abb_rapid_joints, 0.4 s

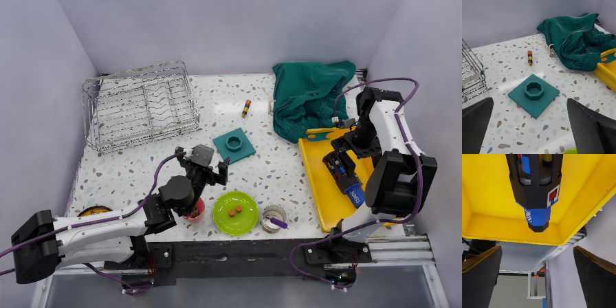R joints -11 93 79 -83 6 -30, 215 -382 144, -16 -8 -98, 33 -94 2, 85. L joints -65 56 25 30 -42 0, 235 66 228, 92 -39 -2, -39 -92 -1, 85. Camera -178 23 961, 49 -1 -87, -3 -100 0
T_ROB_R: MoveAbsJ [-11.4,93.3,78.8,-83.0,6.4,-30.0], vmax, fine, tool0;
T_ROB_R: g_MoveTo 85.3;
T_ROB_L: MoveAbsJ [-65.5,56.0,24.8,30.2,-42.3,0.0], vmax, fine, tool0;
T_ROB_L: g_MoveTo 85.3;

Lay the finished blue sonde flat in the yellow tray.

Stop;
